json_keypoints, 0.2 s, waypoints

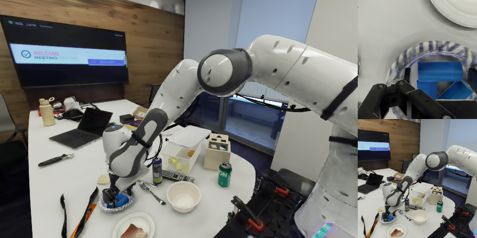R 598 336 33, -1 0 -100, -24 97 1, 78. Camera 43 505 609, 71 -62 -34, -65 -76 3
{"arm": {"points": [598.9, 335.6, 153.3, 610.3, 288.6, 33.0, 586.3, 383.7, 33.6]}}

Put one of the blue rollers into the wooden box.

{"arm": {"points": [601.2, 336.4, 148.4, 613.6, 289.4, 28.3, 588.7, 384.4, 28.6]}}
